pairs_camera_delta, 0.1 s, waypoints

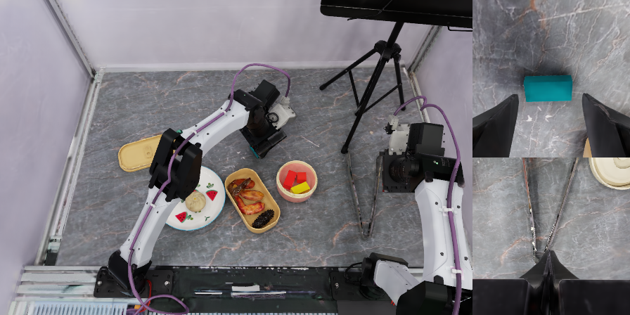R 372 67 884, 4 3 100, 100 0 -4, 0. L 67 -34 1099, 32 33 89, 50 74 -45, 65. Camera 969, -3 -49 -87

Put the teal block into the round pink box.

R: position x=+0 y=+0 z=-1 rotation rx=-0.1 ry=-0.1 rz=-0.3 | L: position x=+2 y=+2 z=+9 rotation rx=+1.2 ry=+0.0 rz=-0.4 grip=+1
